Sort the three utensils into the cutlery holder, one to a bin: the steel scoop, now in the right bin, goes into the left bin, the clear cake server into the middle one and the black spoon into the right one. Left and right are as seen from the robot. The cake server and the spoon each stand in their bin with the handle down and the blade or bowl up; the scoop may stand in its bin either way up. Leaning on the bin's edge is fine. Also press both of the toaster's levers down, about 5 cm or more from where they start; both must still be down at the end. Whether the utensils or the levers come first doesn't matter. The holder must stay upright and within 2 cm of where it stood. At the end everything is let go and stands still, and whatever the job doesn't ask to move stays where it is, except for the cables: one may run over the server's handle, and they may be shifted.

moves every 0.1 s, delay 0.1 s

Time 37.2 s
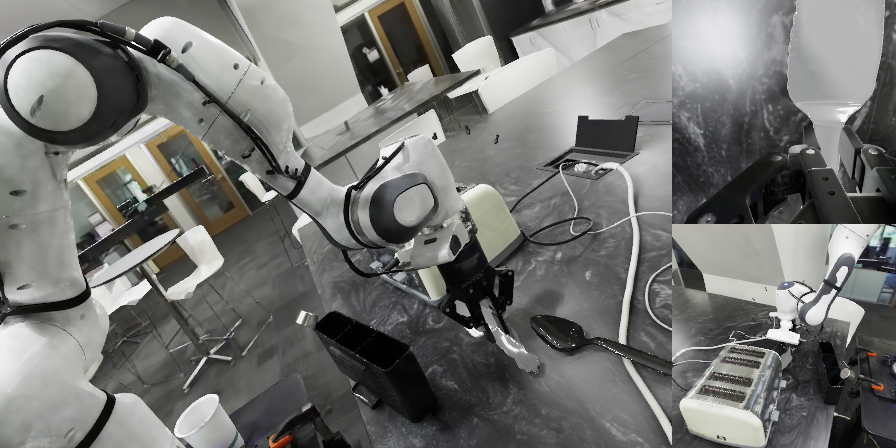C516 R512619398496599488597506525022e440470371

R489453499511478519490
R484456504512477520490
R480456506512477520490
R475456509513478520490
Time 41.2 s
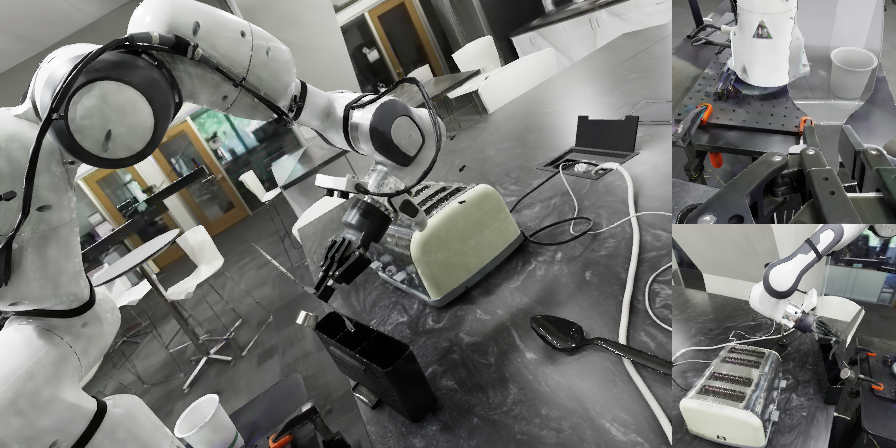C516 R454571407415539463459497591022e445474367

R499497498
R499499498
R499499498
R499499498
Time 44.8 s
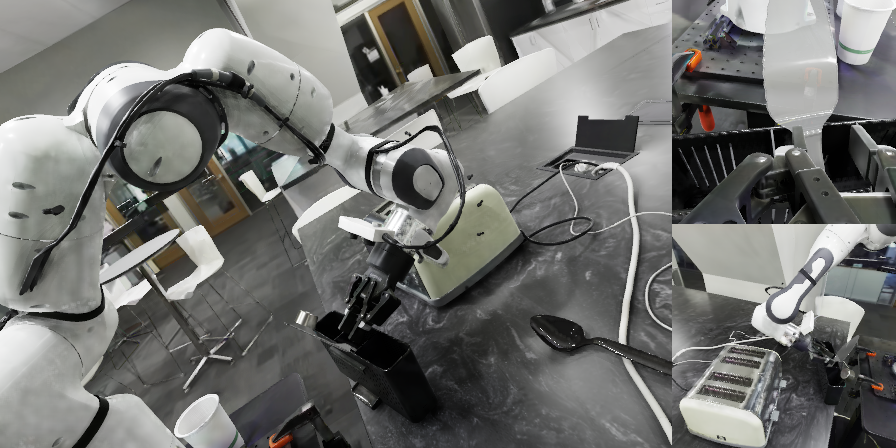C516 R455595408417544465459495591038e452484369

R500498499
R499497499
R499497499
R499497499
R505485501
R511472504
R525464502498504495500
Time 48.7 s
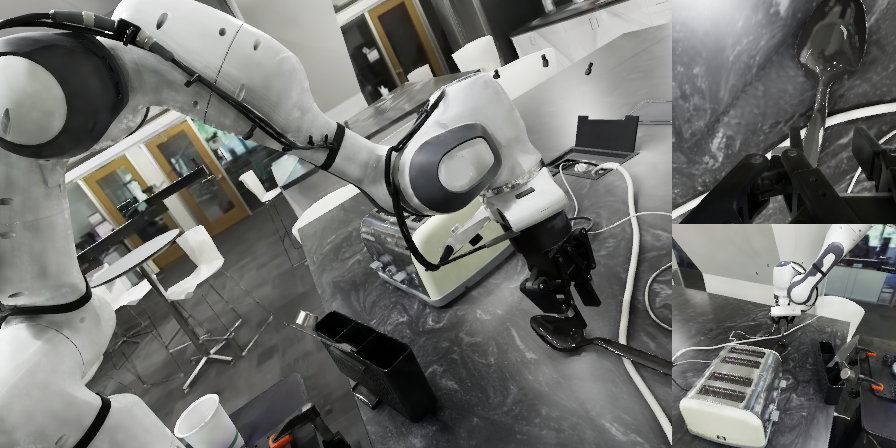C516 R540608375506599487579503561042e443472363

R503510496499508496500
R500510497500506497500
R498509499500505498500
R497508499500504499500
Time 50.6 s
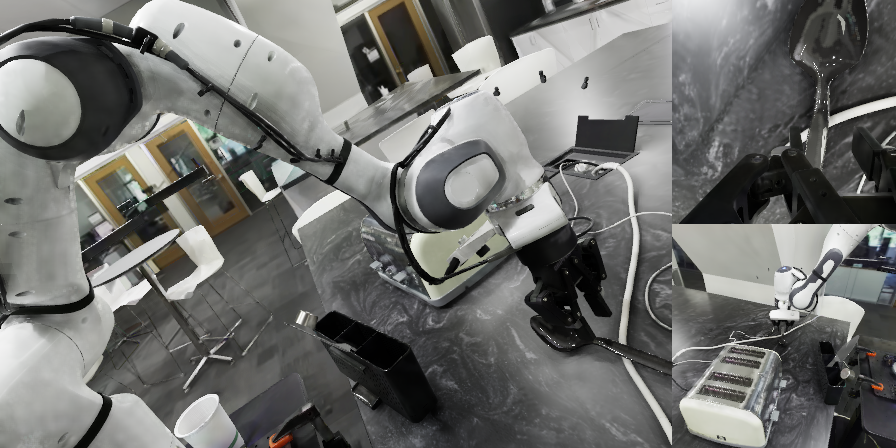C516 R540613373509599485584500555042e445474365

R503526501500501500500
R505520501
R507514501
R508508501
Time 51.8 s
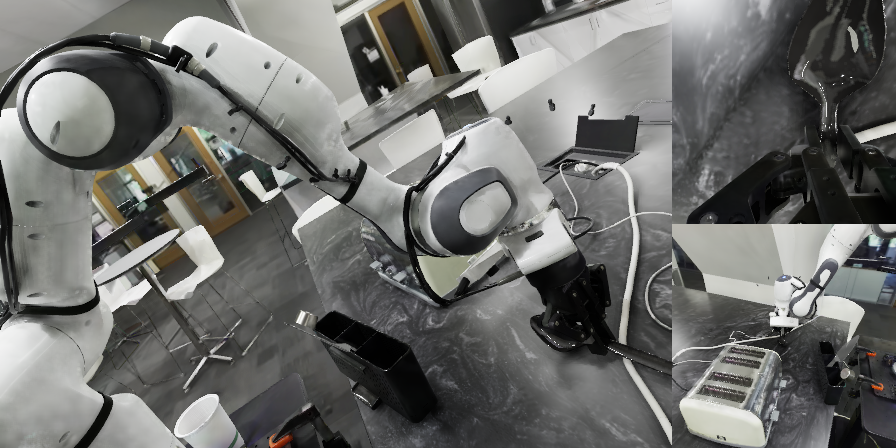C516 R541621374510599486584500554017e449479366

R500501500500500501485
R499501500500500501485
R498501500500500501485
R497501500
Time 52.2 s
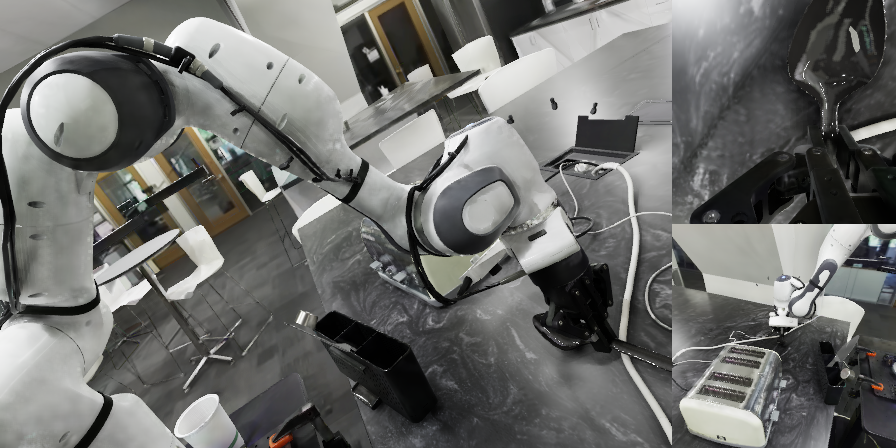C516 R542621374510598486584499554015e450480366

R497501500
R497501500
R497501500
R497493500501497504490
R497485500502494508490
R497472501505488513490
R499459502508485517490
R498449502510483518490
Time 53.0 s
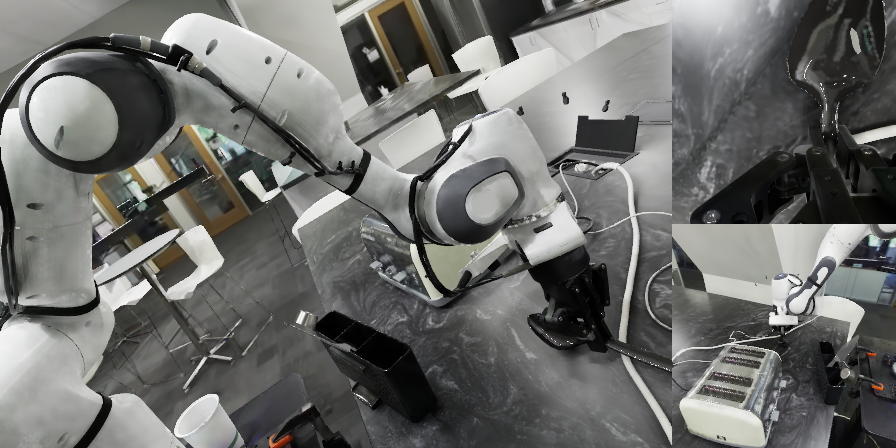C516 R540619374502599486581507558015e449479364

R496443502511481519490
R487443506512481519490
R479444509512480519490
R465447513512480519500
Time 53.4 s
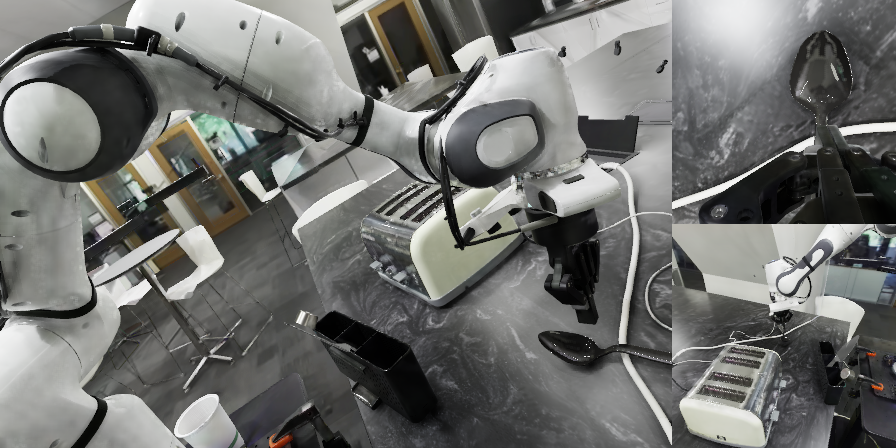C516 R538606373484598492568517572002e448477359

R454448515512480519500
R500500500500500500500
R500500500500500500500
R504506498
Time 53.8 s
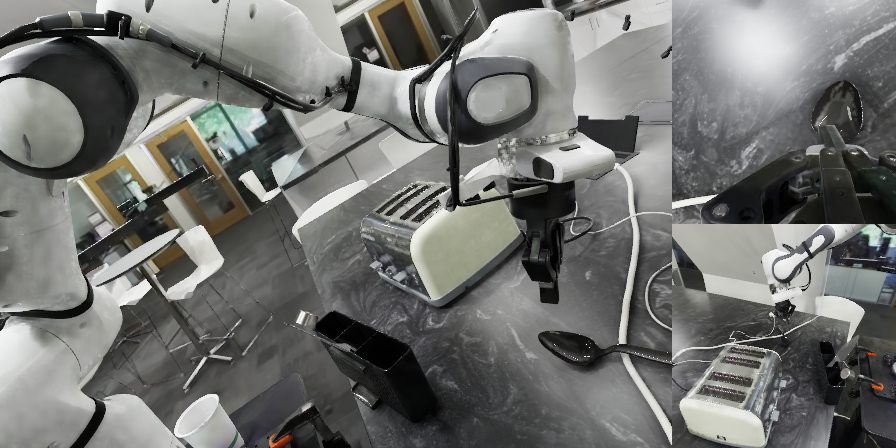C516 R531597376471596495556521580000e447475358

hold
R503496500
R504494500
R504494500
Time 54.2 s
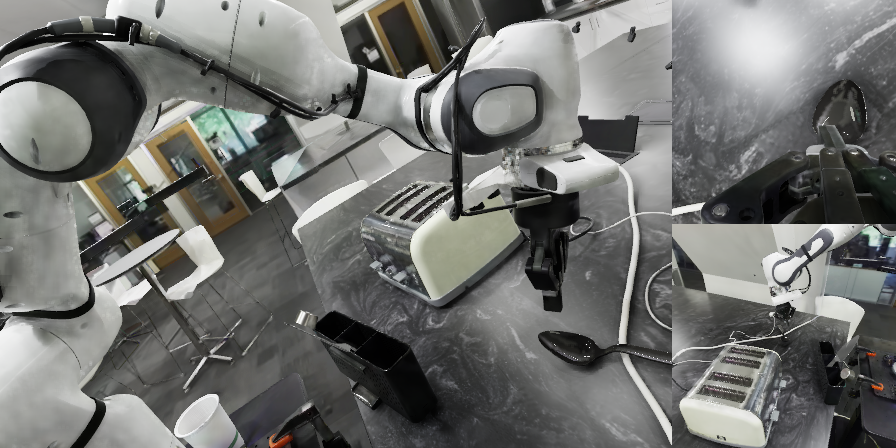C516 R530600375470595495557522579000e447476358

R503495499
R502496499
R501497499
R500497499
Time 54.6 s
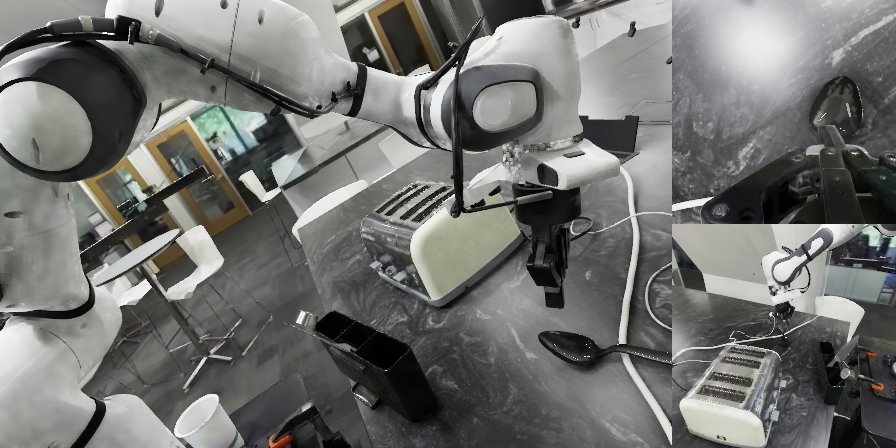C516 R532599376471596495557521579000e447476358

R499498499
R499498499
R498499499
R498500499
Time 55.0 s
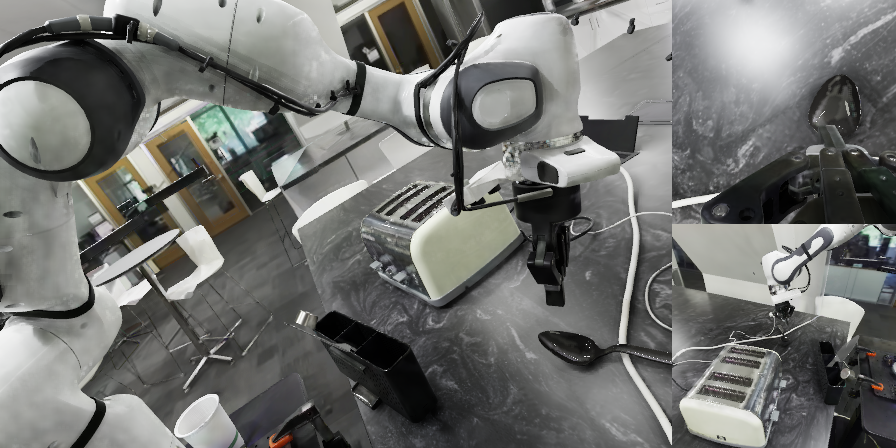C516 R532598376472596495557521580000e447476358

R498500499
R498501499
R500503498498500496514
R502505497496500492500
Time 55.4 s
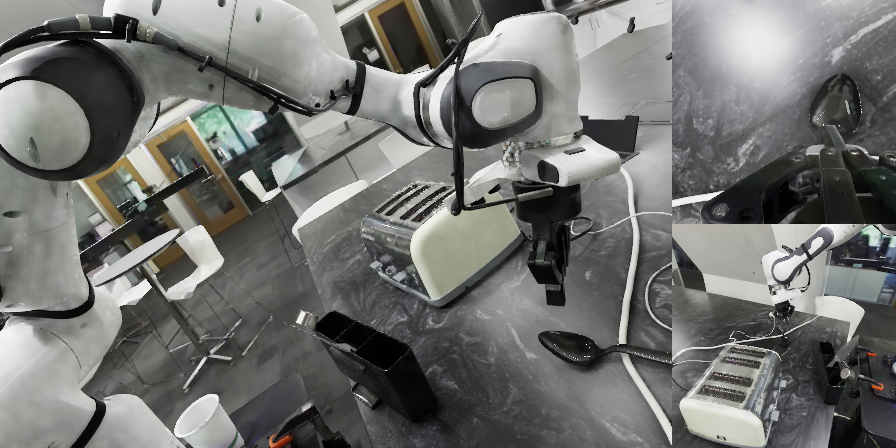C516 R532598375472596495556521580002e447476358

R505507496494500486508
R507509495492502481500
R506509495490503478504
R505509495490503477506
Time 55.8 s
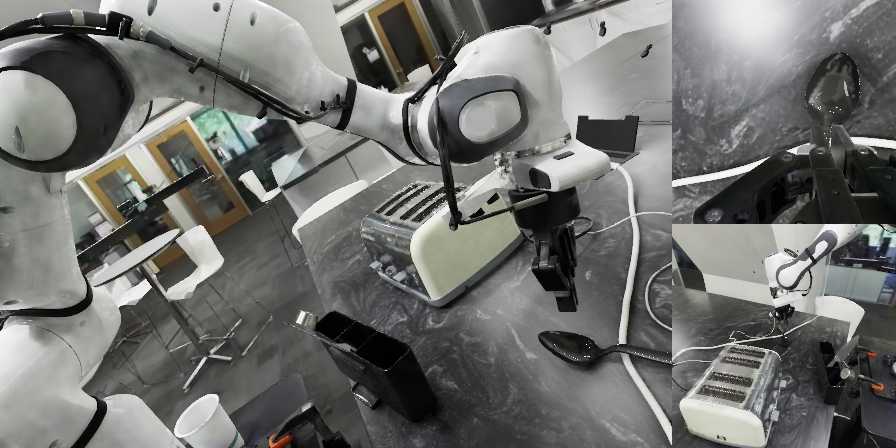C516 R535601374485598489557518580012e445473360

R504508495490503477511
R504508496491503477506
R505508496492503477512
R505508496492504477506
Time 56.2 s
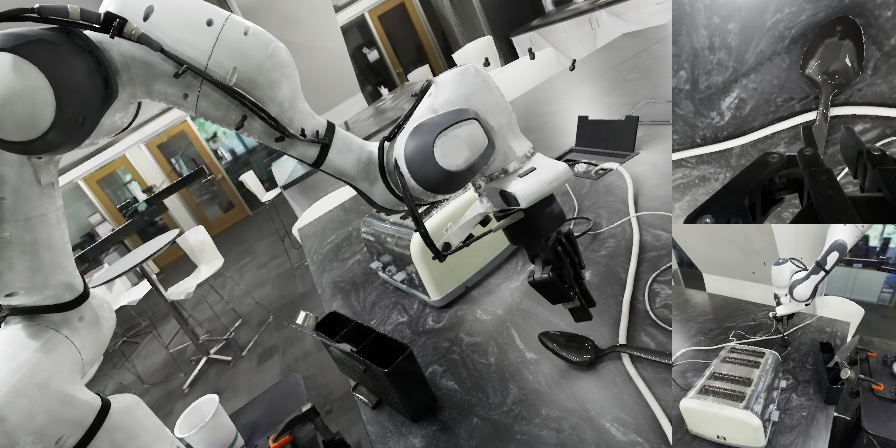C516 R539604371508597477560513579026e441470364

R502506499495504484500
R502506500496503485506
R505505500497503486507
R506505499496503485505
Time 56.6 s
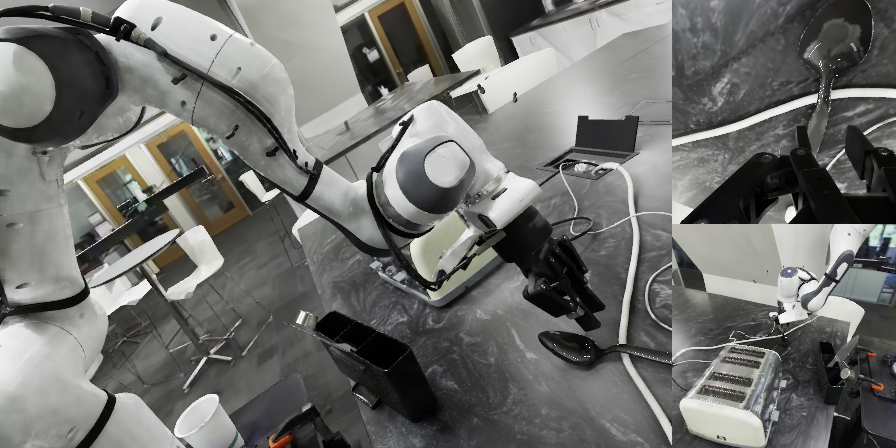C516 R540606370525592470563509577035e440469369

R506507499496503485507
R506510501496503485507
R508513501496502485505
R507514502498502489500
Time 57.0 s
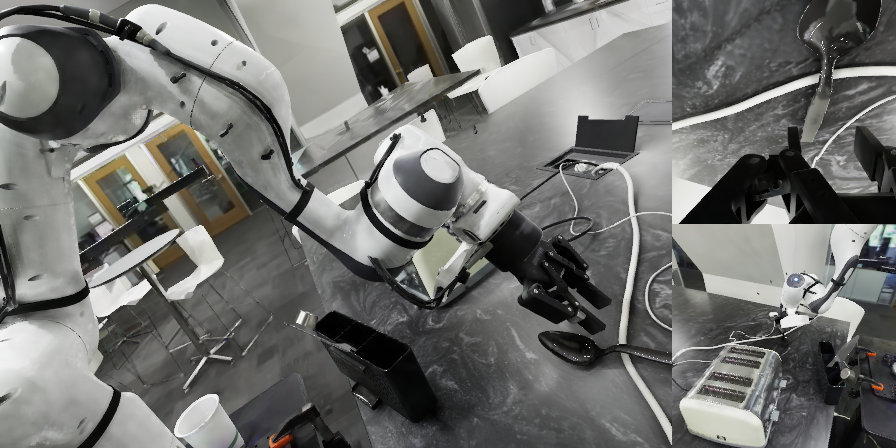C516 R542605368538585464564504577045e439469375

R506513503500502493500
R505511504501502496500
R506509503502501497500
R506508503
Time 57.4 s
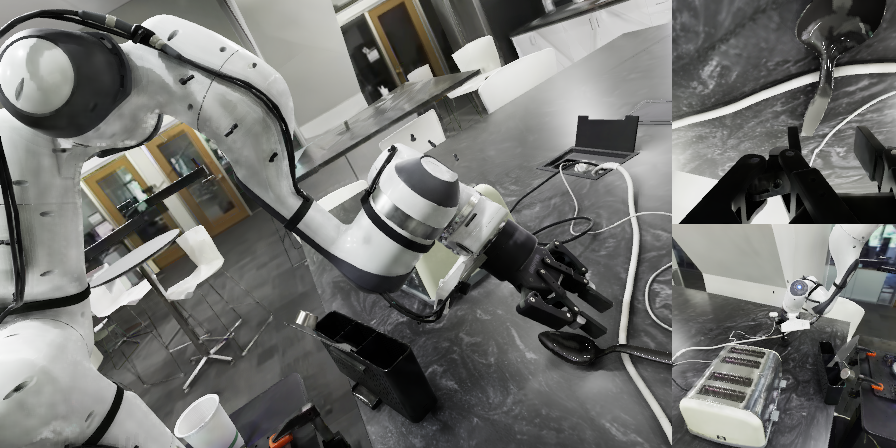C516 R542606368543582461565502576045e439471379

R506509503
R505508503
R506507503
R505504503
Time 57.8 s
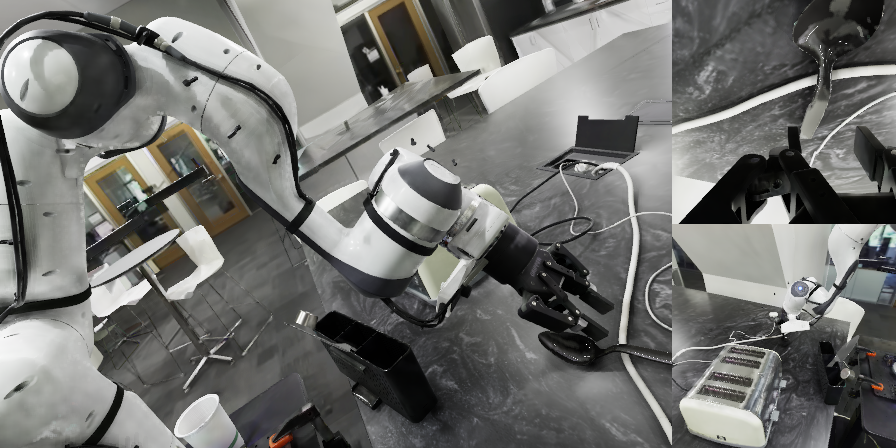C516 R542608368544582462565500576045e440472380

R504501502
R502499501
hold
hold
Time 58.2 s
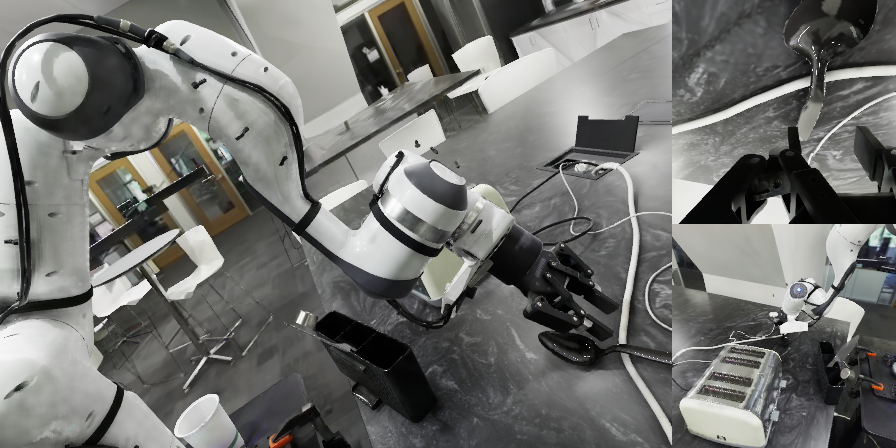C516 R544609369545581462565499576045e441473380

hold
R498499500
R498499500
R498499500
R498499500
R498499500
R498499500
R498499500
R498499500
R498499500
R498499500
R498499500
R498499499
R498505499
R498511499
R499518500
R500523500500500500500
R502525501
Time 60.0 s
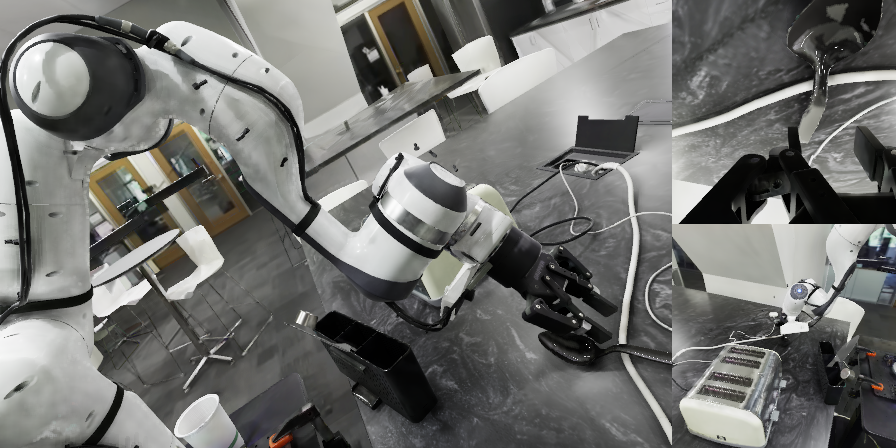C516 R543610369544581462565500576045e441473381

R504523501
R507520501500499500495
R510517502500499499495
R511516502
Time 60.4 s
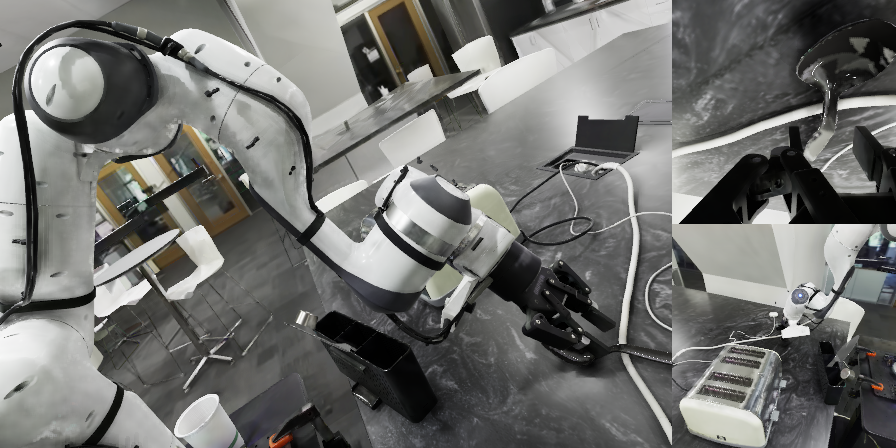C516 R541615369543582463565500576041e443476382

R511515501
R511515501
R510515500
R510513500
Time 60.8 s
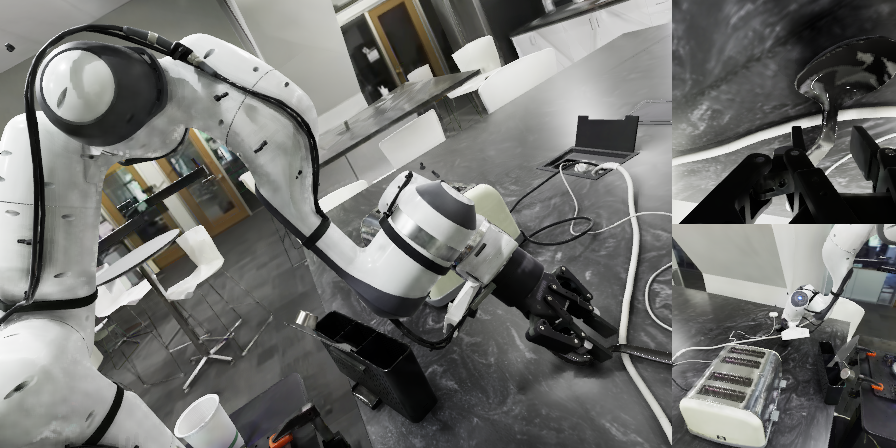C516 R541618369543582463565500576039e444477382

R511510500
R511508500
R511506500
R510506500
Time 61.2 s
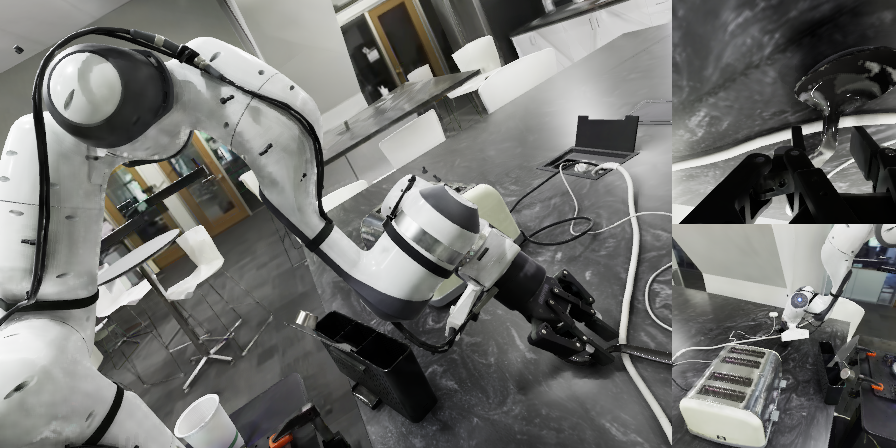C516 R541619369543582463565500576039e445479383

R510506500
R508506500
R506505500
R503503500
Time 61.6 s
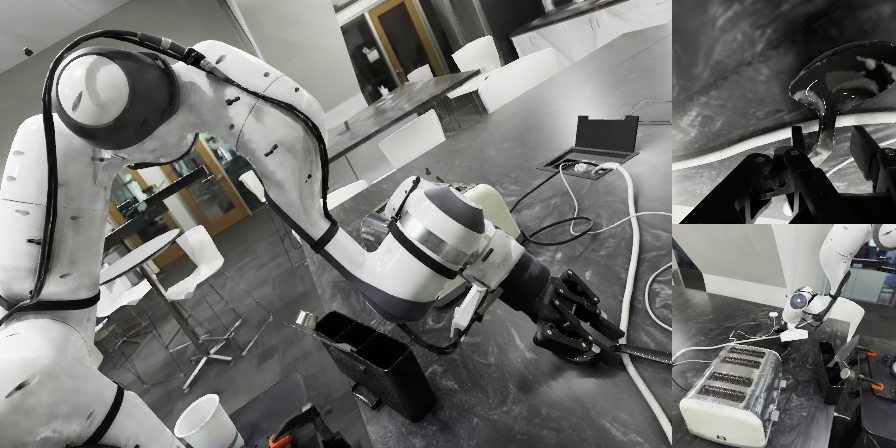C516 R543620369544582463564500576039e446480384

hold
hold
R499498500
R499498500
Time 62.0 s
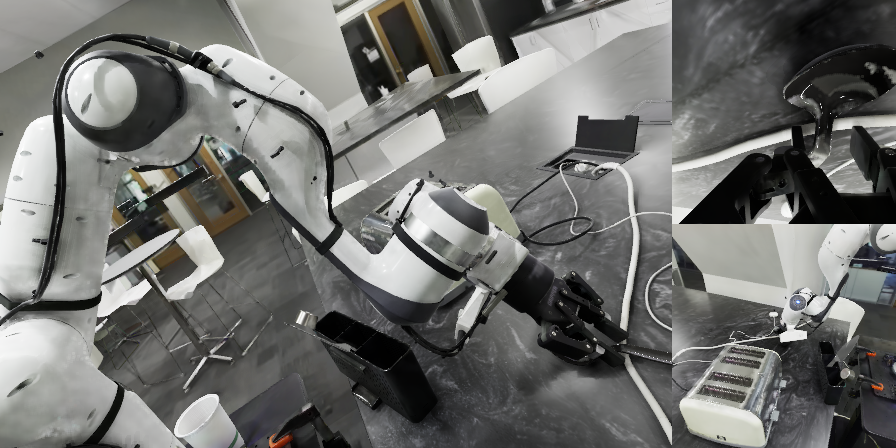C516 R544621369545581463564500577039e446481384

R499498500
R499498500
R499498500
R499498500
R499498500
R499498500
R499498500
R499498500
R498498500
R498499500
R498499499
R497500499
R497500499
R495502499
R493504498
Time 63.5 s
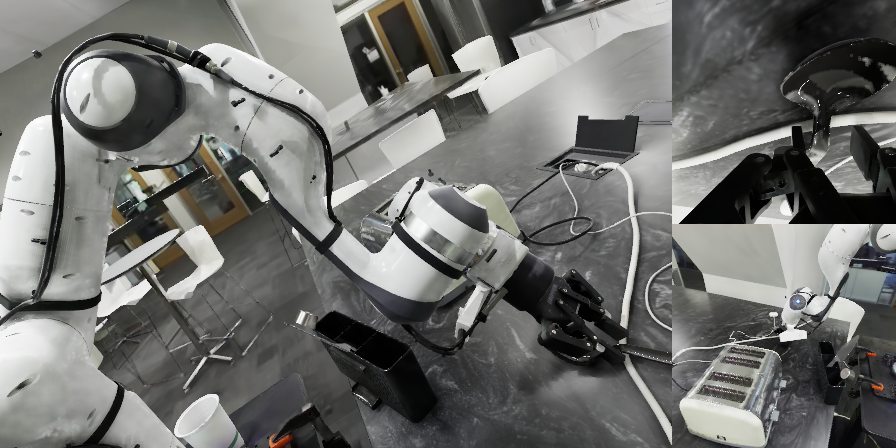C516 R544621369545581463564499577039e446481384

R494504498
R496503499
R498502500
R499501500500499499461
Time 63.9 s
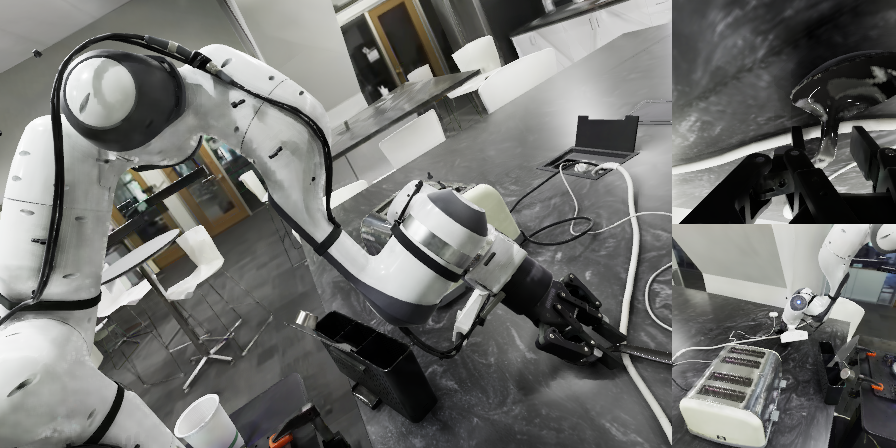C516 R542621369544582463564500577039e446481384

R499501500500499499461
R499501500500500500464
R500501500500500500474
R500501501500500500483
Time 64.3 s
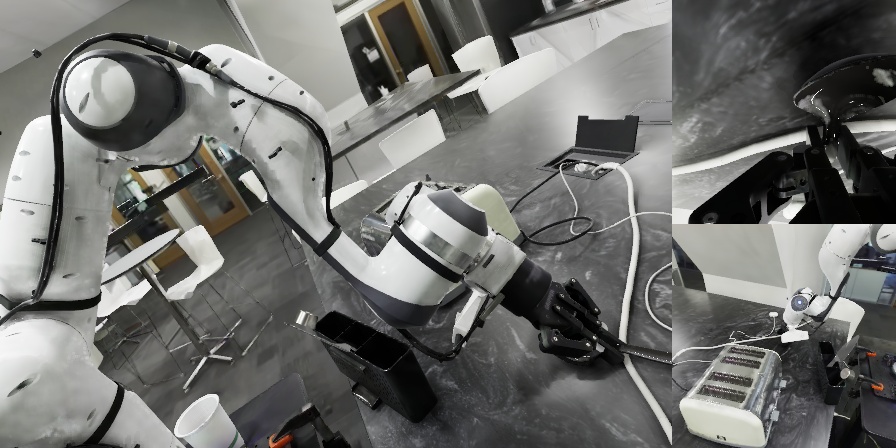C516 R542622369545581463564500577015e446481384

R500501501500500500486
R500501500500500500487
R500501500500500500487
hold
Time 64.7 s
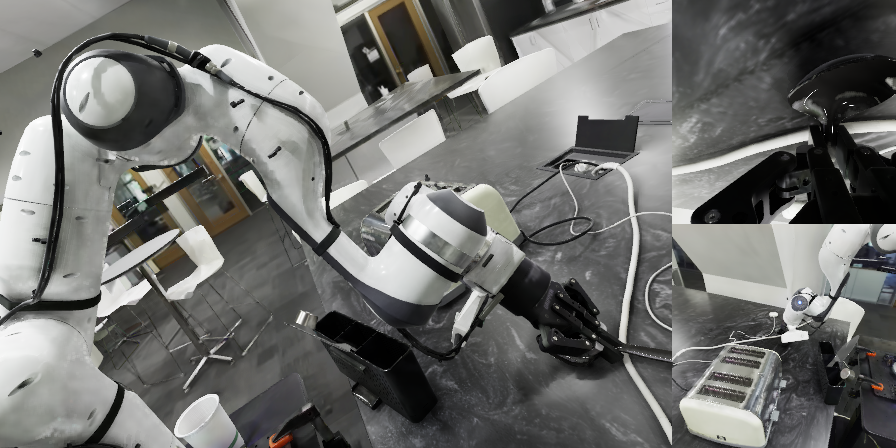C516 R542621369545581463564500577014e446481385

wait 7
R501494500
R501487500
R501479500501497504490
R501471500502494508490
R499462500503490514490
R496466498503491513490
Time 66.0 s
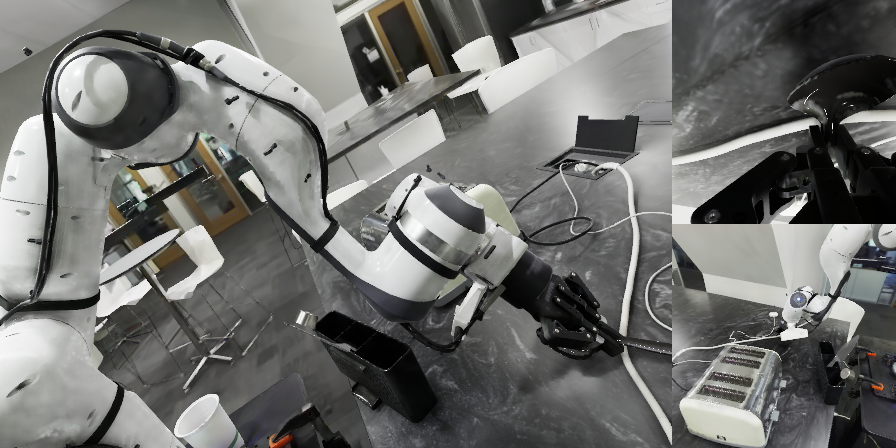C516 R543619370543583465562501579014e445479382

R494459496503489517490
R487454497502486520490
R481449500503484524490
R466443504503482525490
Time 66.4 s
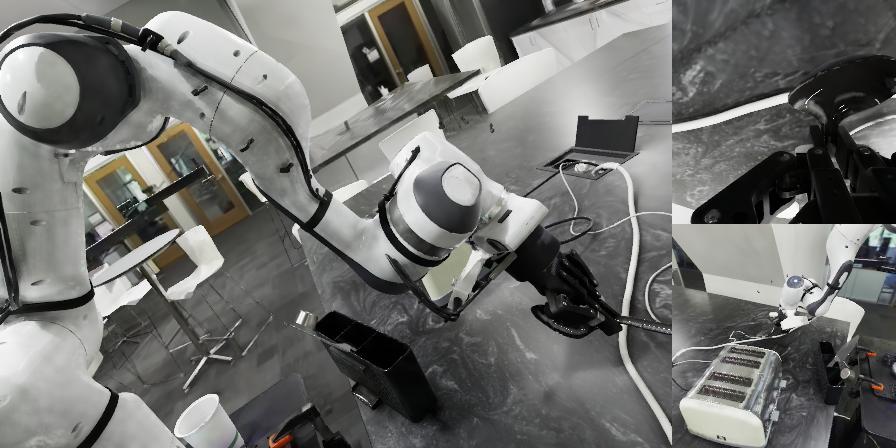C516 R544610370534590473554505584014e442472371

R453441507504481525490
R437442511504480525490
R426445514504481524490
R440459509503486518490
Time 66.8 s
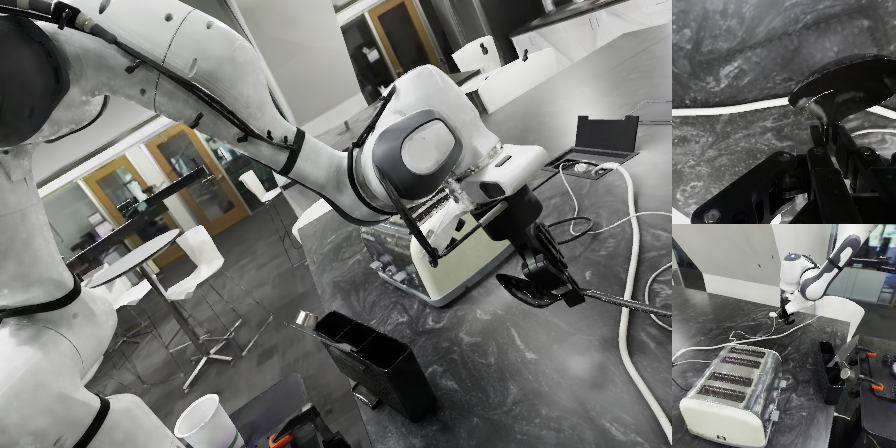C516 R535595372516597482538511592014e433463362

R437460509503486517490
R433459509503485518490
R425454511504484521490
R422448513505483521490
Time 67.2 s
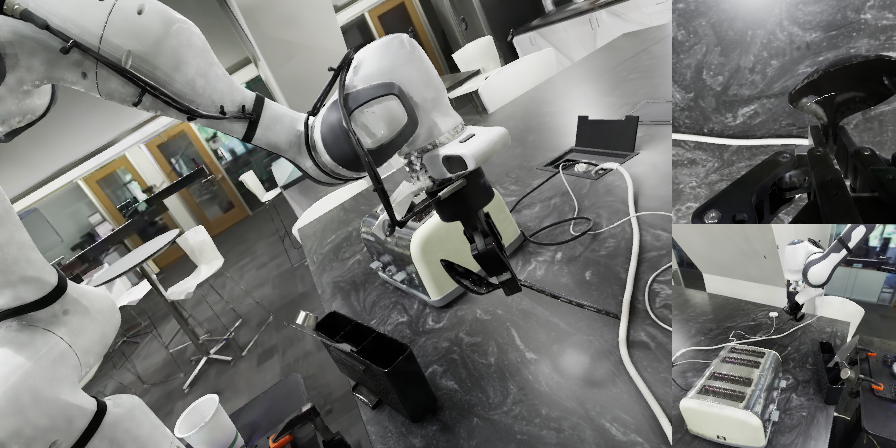C516 R519585377501599486524513596014e422455361

R441458509504487515490
R440457509504487515490
R436457509504486517490
R428453512506484520490
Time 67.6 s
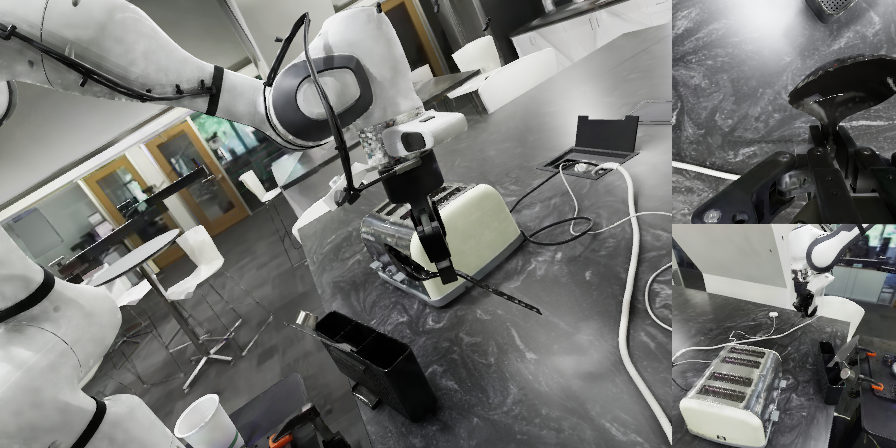C516 R502574381486598489511513599014e410450363

R424449514506483521490
R431456514506483520490
R441465512506484519490
R452475511506486517490
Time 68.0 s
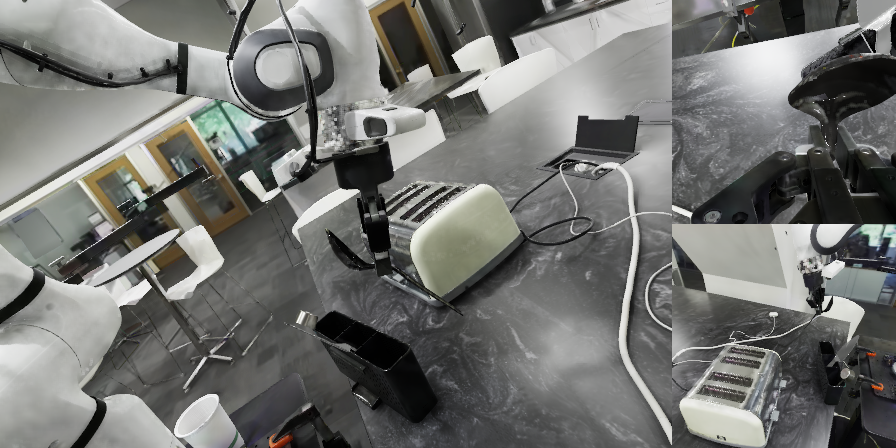C516 R484562384468594490495509599014e401447364

R468484507505490512490
R474491507506490513490
R477494507506489514490
R478496508506489515490
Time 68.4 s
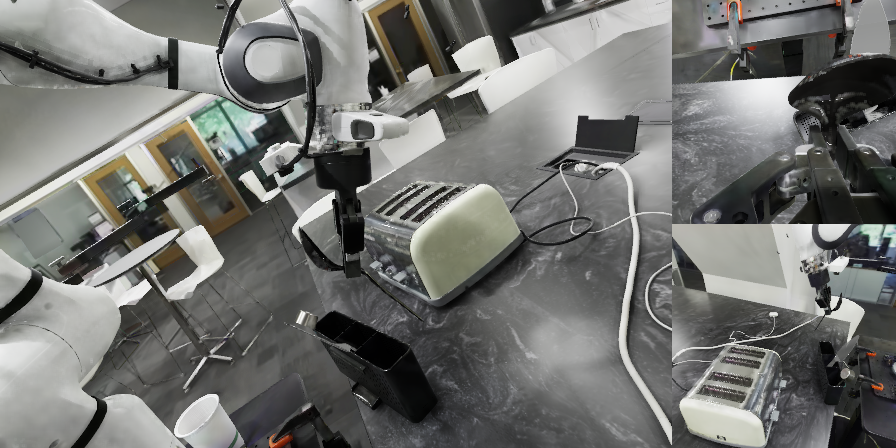C516 R475560385458590489485505599014e398447365

R485497509505491513490
R489497509505492512490
R491497509505492512490
R491497509505491512490
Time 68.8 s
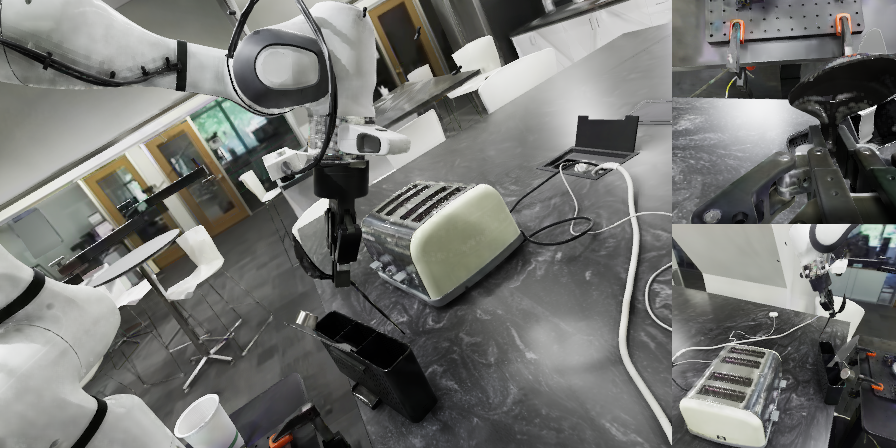C516 R470561386450586488477501597014e401447365

R492497509505491512490
R492497509505491512490
R494495508504493510490
R497493506504494508490
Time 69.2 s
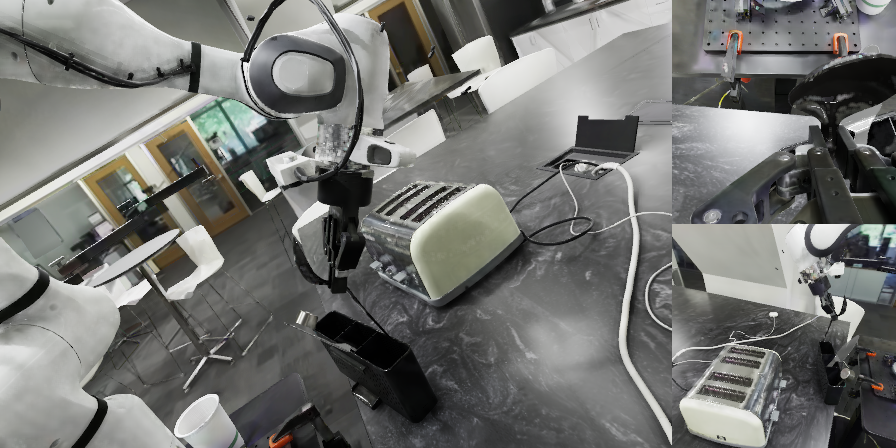C516 R467563387443581487472496596014e406448365

R499491505503496506490
R500490505503496504490
R500490505502497504490
R499490504502497503490
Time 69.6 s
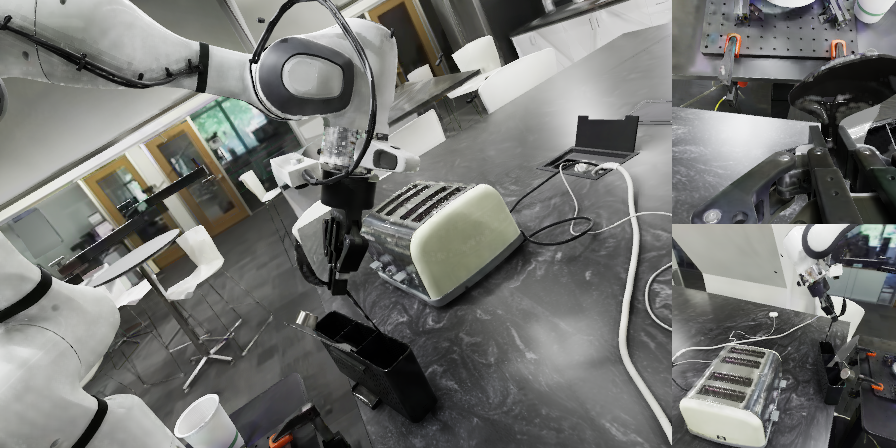C516 R467563387441580487470494595014e408449365

R500492504502498503490
R500495503
R500498501
hold
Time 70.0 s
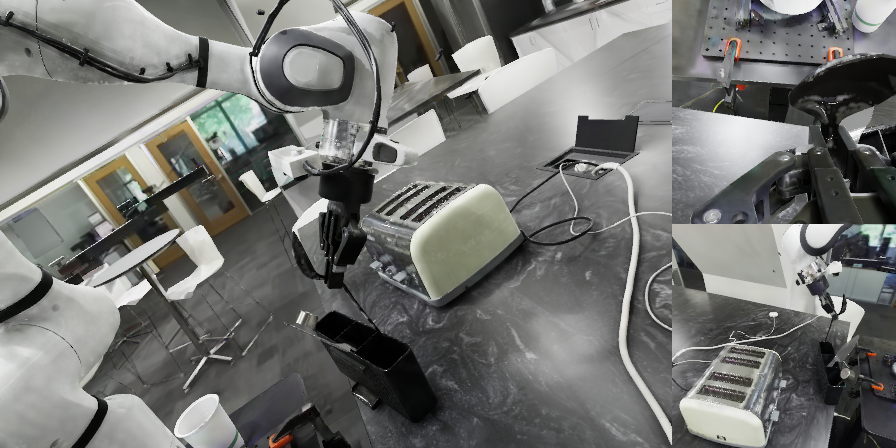C516 R467561388440578486468492594014e408449365

hold
hold
hold
hold
